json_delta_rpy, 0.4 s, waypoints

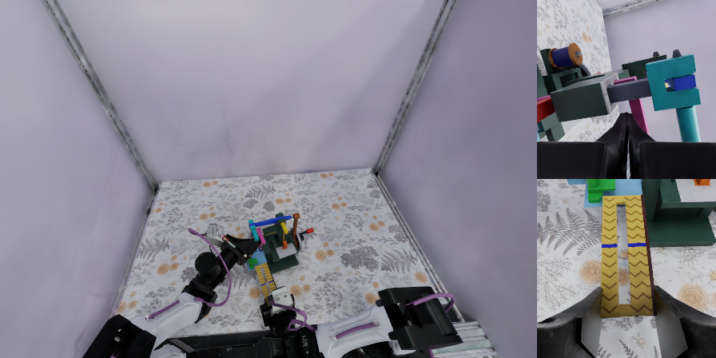R 147 32 88, 95 22 -24, 23 -97 2, 45. L 294 67 194, 76 -64 -1, -18 -22 96, 0. Camera -95 53 879, 70 -5 -72, -9 -100 -2

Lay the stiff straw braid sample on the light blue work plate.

{"right": {"position": {"x": 7.1, "y": 3.1, "z": -4.7}, "rotation": {"roll": 0.0, "pitch": -0.5, "yaw": 0.5}, "grip": 0.00}, "left": {"position": {"x": 0.0, "y": 0.0, "z": 0.4}}}
